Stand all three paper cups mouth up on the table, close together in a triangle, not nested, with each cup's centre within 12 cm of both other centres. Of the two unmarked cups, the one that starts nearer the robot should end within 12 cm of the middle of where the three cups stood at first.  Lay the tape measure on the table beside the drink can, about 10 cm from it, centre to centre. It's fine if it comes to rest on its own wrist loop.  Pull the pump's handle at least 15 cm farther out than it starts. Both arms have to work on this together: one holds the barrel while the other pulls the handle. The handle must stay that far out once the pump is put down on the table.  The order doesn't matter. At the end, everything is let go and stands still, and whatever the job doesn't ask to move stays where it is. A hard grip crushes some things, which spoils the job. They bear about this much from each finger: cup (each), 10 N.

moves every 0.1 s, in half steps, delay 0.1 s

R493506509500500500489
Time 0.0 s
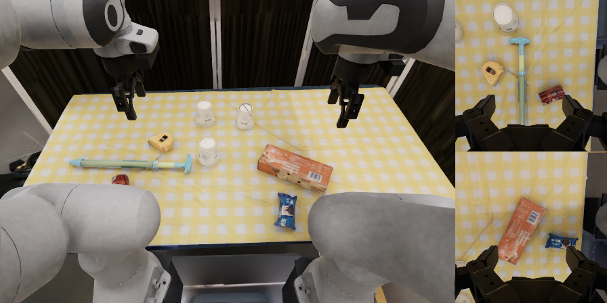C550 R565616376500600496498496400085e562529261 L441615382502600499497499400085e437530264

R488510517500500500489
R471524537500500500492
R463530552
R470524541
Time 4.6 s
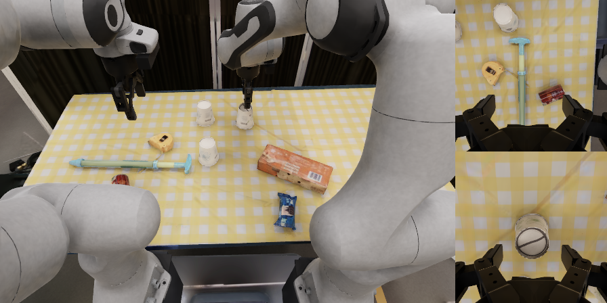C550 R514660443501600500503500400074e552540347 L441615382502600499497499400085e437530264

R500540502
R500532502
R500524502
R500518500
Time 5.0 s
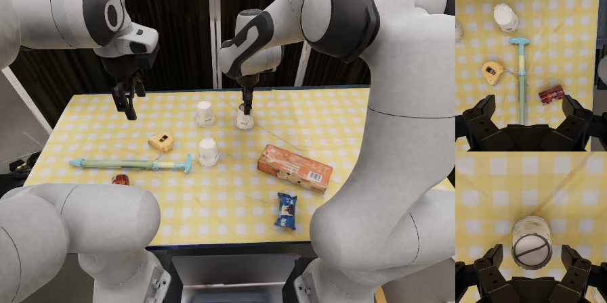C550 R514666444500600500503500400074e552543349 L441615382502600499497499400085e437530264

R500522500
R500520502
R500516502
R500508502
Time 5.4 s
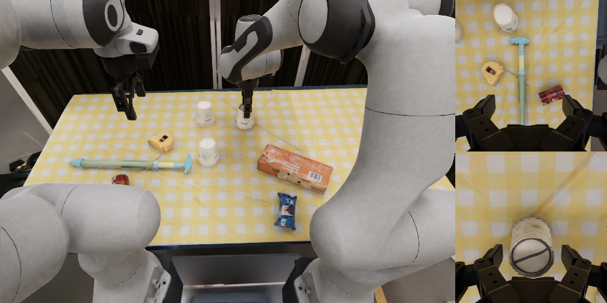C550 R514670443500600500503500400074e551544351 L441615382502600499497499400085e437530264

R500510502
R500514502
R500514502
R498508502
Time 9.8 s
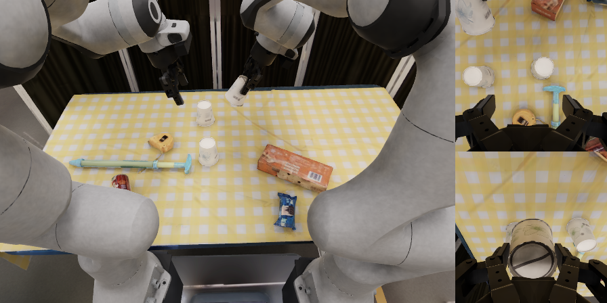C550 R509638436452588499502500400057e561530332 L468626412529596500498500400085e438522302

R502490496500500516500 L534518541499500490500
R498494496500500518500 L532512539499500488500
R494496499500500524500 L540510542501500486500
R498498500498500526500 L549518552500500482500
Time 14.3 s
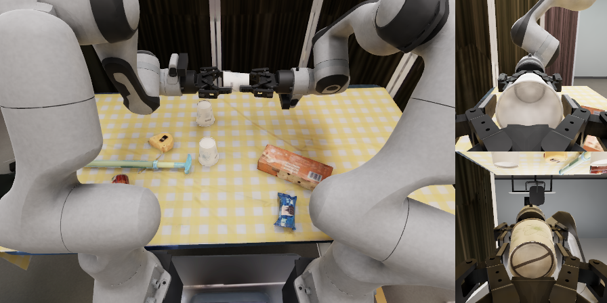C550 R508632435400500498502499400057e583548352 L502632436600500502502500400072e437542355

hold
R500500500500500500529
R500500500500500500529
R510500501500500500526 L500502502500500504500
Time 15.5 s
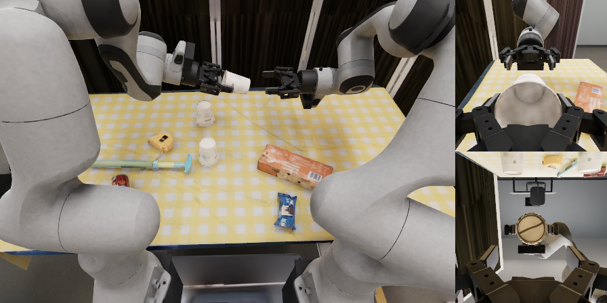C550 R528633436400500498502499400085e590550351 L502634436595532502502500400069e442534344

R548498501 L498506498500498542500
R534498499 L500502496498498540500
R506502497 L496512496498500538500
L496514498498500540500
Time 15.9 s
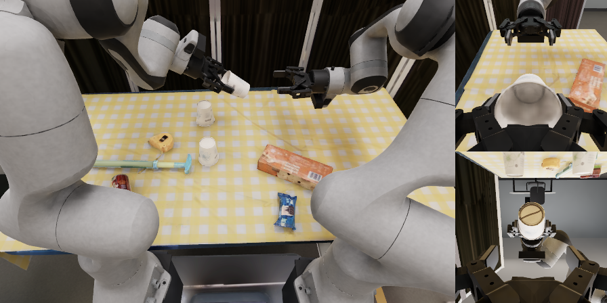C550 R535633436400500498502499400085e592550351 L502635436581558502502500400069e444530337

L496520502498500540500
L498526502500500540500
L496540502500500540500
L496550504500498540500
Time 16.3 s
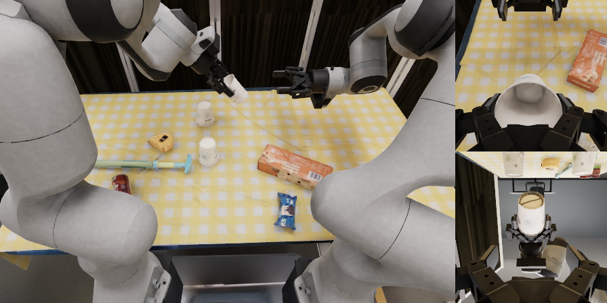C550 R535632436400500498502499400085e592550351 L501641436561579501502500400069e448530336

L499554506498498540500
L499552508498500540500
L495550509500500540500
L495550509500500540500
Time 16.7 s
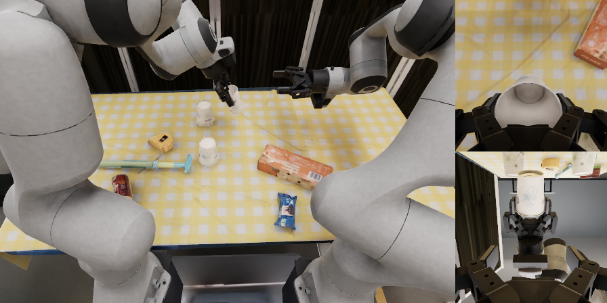C550 R535633436400500498502499400085e592551351 L501652437536593500502500400069e454533339

L495552507500500540500
L497550508500498540500
L497548508501498532500
L496544504500500524500
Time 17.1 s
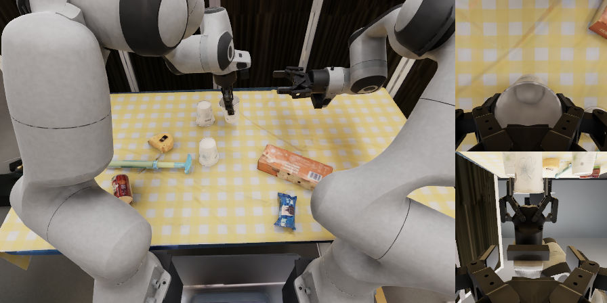C550 R535632436400500498502499400085e592551351 L501663438510600500502500400069e460537343

L494536505500500516500
L494526505501500510500
L500520502501500506500
L498518502
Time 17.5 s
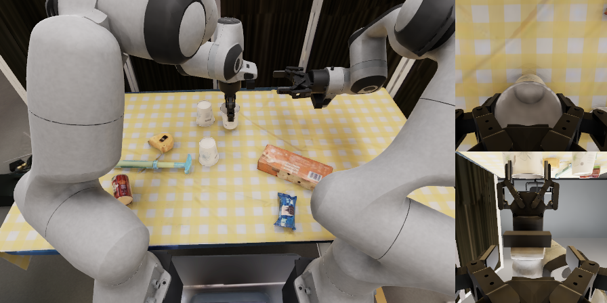C550 R535632436400500498502499400085e592551351 L500669438502600499502499400069e465541346

L498518504500500504500
L500514504
L500508502
L500508502
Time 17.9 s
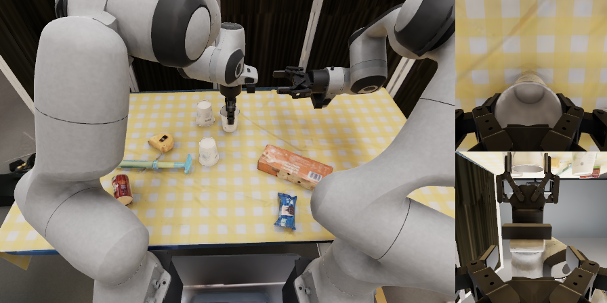C550 R535632436400500498502499400085e592551351 L500673438500600499502499400069e466542348

L500512502
L500514502
L500510502
hold
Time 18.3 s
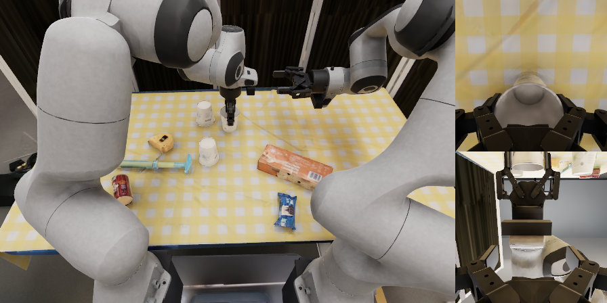C550 R535632436400500498502499400085e592551351 L500675438500600499502499400069e467543348

hold
hold
hold
L502500500500500500514
L502500500500500500514
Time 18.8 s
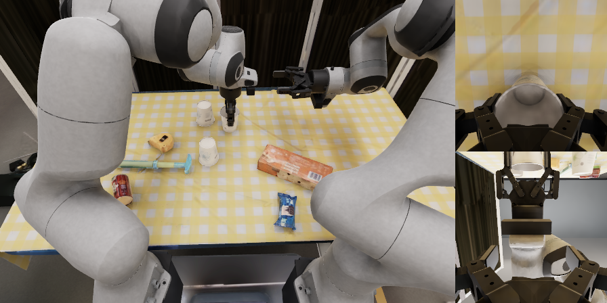C550 R535632436400500498502499400085e592551351 L500675438500600499502499400072e466543348

L500488500500500500511
L500476500
L494452501
L488438501
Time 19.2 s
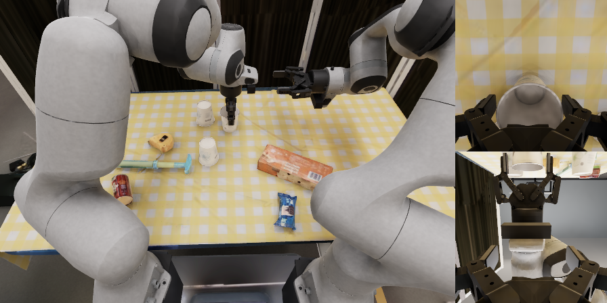C550 R535632436400500498502499400085e592551351 L500670438501600500502500400083e465541347

L465434511500500502491
L448438519500500502491
L434462524500500502494
L440480522
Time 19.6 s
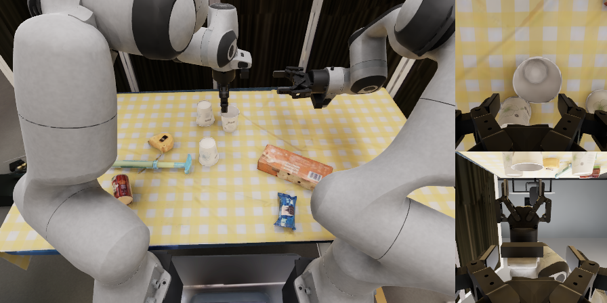C550 R535632436400500498502499400085e592551351 L490658442500600500503500400074e460537344

L452494519
L469494513
L473494511
L477498508
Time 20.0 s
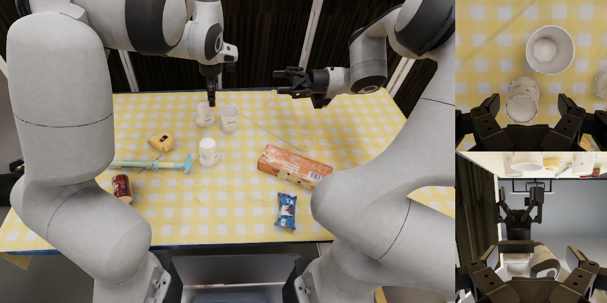C550 R535632436400500498502499400085e592551351 L483657446500600500502500400074e458537344

L475500508
L481500508
L487500507
L488498505
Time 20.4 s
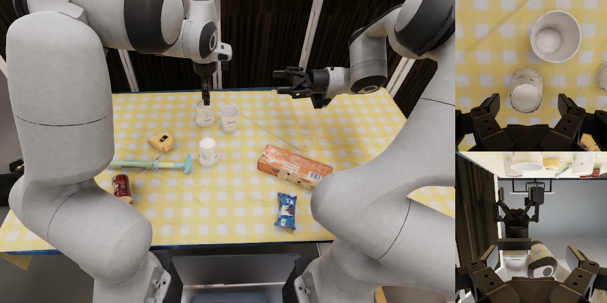C550 R535632436400500498502499400085e592551351 L478657447500600500502500400074e457537345

L490498503
L492500503
L490504503
L490504505
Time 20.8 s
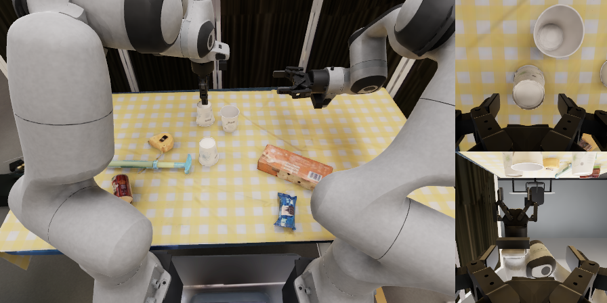C550 R535632436400500498502499400085e592551351 L477657448500600500502500400074e456537346

L492502503
hold
hold
hold
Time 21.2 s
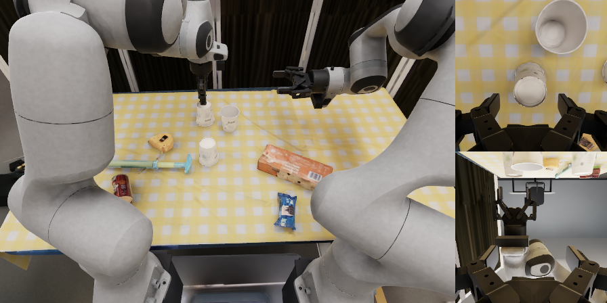C550 R535632436400500498502499400085e592551351 L476658449500600500502500400074e456538347

hold
L500508500
L500516500
L500534500
L500542500
L500534500
L500524500
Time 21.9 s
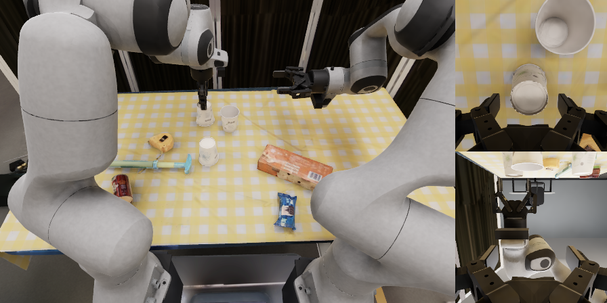C550 R535632436400500498502499400085e592551351 L476665448499600500502500400074e458540349

L500518500
L500522500
L502522500
L500516500
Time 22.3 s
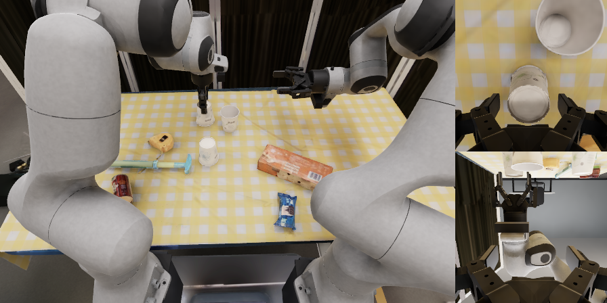C550 R535632436400500498502499400085e592551351 L476669448499600500502500400074e458542351

L500510500
L500512500
L500514502
L500514502
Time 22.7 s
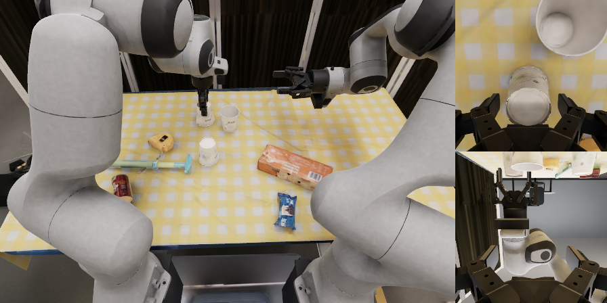C550 R535632436400500498502499400085e592551351 L476671448499600500502500400074e459543352

L500508502
hold
hold
hold
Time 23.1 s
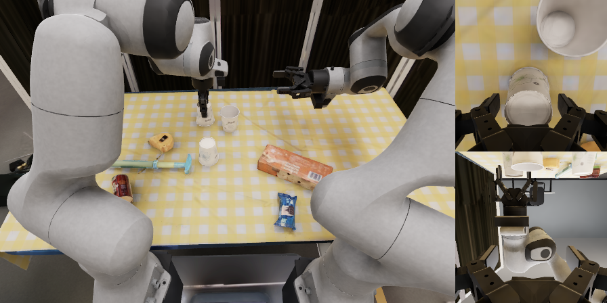C550 R535632436400500498502499400085e592551351 L476672448499600500502500400074e459543352

hold
hold
L500500500500500500482
L500500500500500500482
L500500500500500500486
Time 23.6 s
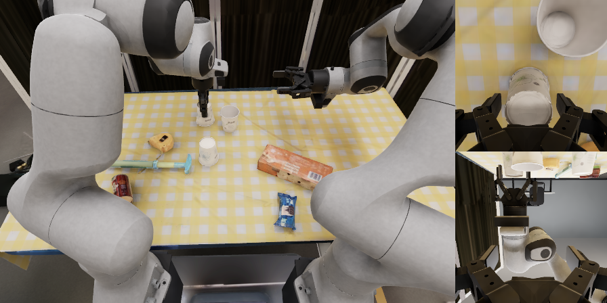C550 R535632436400500498502499400085e592551351 L476672448499600500502500400061e459543352

L500500500500500500495
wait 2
L500486500
L500472500
L500444498
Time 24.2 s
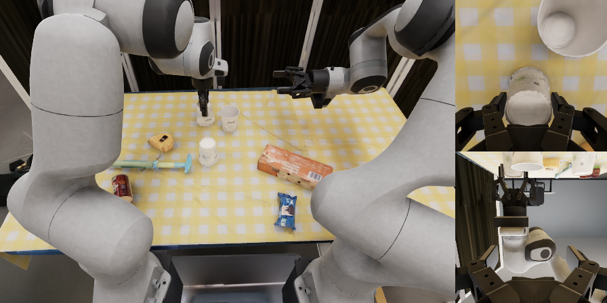C550 R535632436400500498502499400085e592551351 L476670449500600500502500400056e458542351

L498428496
L498438496
L498460498
L498488500
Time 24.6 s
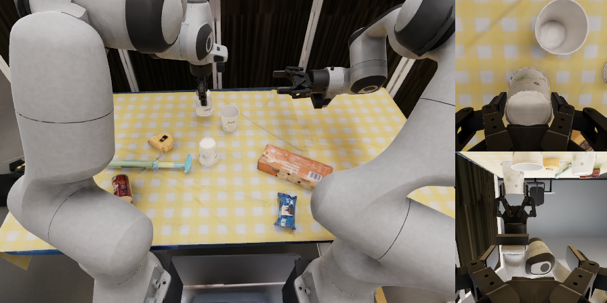C550 R535632436400500498502499400085e592551351 L476658448500600500502500400056e456538347

hold
hold
hold
hold
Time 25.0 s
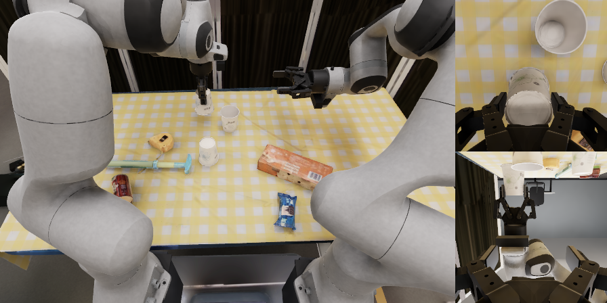C550 R535632436400500498502499400085e592551351 L476658448500600500502500400056e456538346

hold
hold
L502496498500500496500
L502492498499500492500
L502486498500500480500
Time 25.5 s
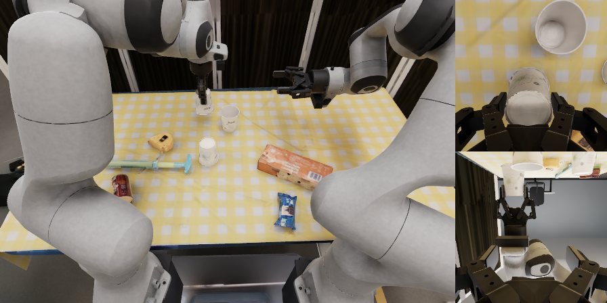C550 R535632436400500498502499400085e592551351 L476657448502600500503500400056e455537346

L500482498499500472500
L502476498501500464500
L506472497502500462500
L511472493502500460500
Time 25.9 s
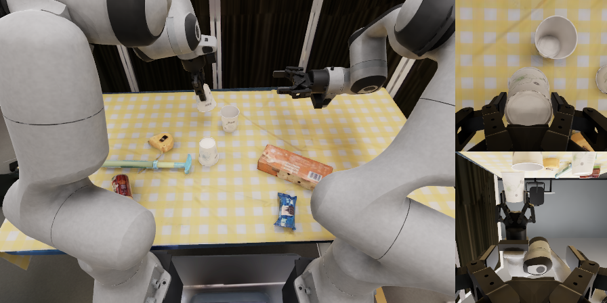C550 R535632436400500498502499400085e592551351 L476652449525597500503500400056e450535344

L511476489502502460500
L515480485502502460500
L516482482502500460500
L518482480500500460500
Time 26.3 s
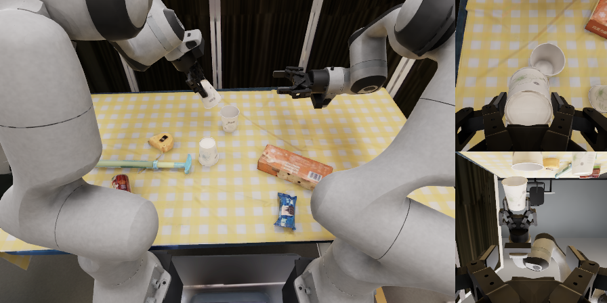C550 R535632436400500498502499400085e592551351 L479648446551586501503499400056e444533343

L518480482502500460500
L516480482502500460500
L516480480502500460500
L516480480502500460500
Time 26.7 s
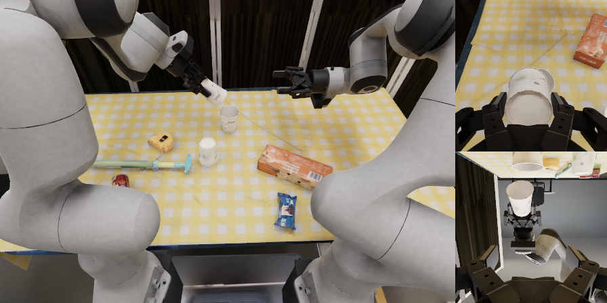C550 R535632436400500498502499400085e592551351 L483643441574568501502499400056e440533343

L516480482502498462500
R492500499 L516484482502498462500
R484500498 L516482482502500462500
R461500494 L515482485502500460500
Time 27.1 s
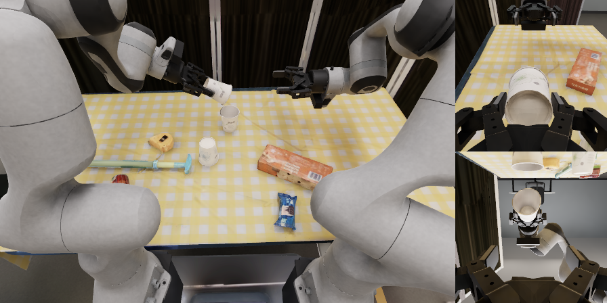C550 R534632436400499498502499400085e591550351 L486639437590544502502499400056e437534345

R445498491 L515482485502498460500
R435498488 L515484485503498466500
R439498490 L513486487501498472500
R451500491 L509486491502500478500
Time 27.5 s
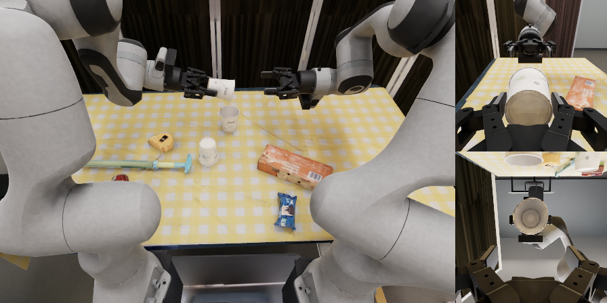C550 R521632434400500497503499400085e588548351 L489635434598520502502499400056e434537348

R473500494 L504494496501500486500
R480500496 L502496496501498488500
R480498496 L504492498501498488500
R473500492 L506494495501498488500
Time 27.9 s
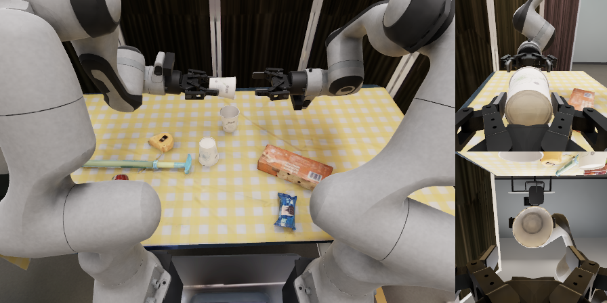C550 R516632433400499498502499400085e586547351 L490633433599510502502499400056e432539350

R475500494 L504498498501498490500
R484498498 L504496498501498492500
R490500497 L502498498501500494500
R487500495 L500498500501500494500
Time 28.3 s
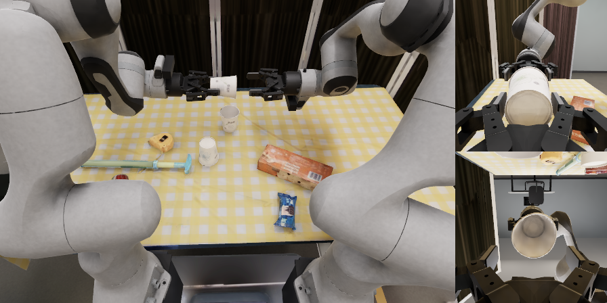C550 R512632433400500498502499400085e584547351 L491633432600505502502499400056e431540352

R486500495 L500498500501498492500
R486498497 L502498500501498492500
R492500499
hold
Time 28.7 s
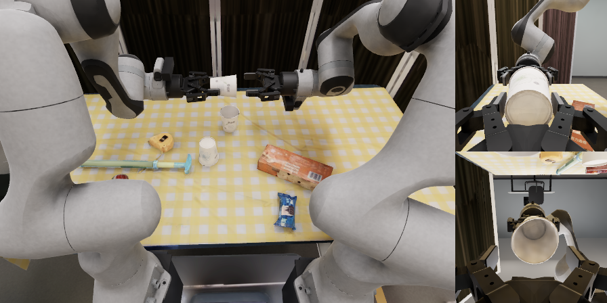C550 R510632432400500498502499400085e584547351 L491632431600500502502499400056e431541353

hold
hold
hold
hold
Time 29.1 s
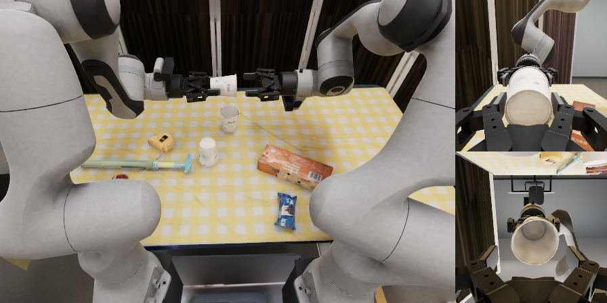C550 R510632432400500498502499400085e583546351 L491632431600500503503500400056e431541353

hold
hold
R492500499
R486500497
R468500497
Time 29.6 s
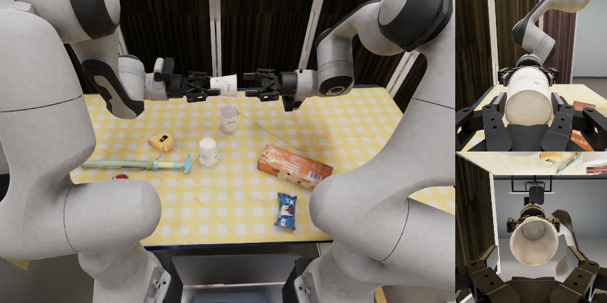C550 R509632432400500498502499400085e583546351 L491632431600500503503500400056e431541353

R455500496
R447502497
R451502497
R468500499
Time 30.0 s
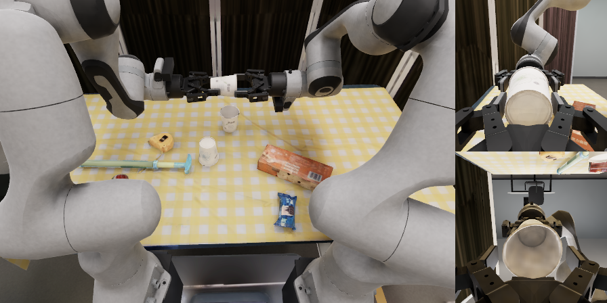C550 R499632431400500498502499400085e580546351 L491632431600500503503500400056e431541353

R480500500
R494500501
hold
R500502500500500500484
